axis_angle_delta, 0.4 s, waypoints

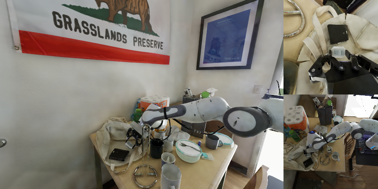R 842 230 51, 24 49 -84, 82 36 44, 60. Camera 262 582 563, 77 -60 -20, -61 -79 2

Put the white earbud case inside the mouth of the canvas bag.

position: -0.1 0.7 -0.2; rotation: 0.02 0.00 1.00 1.5; gripper: 7.4
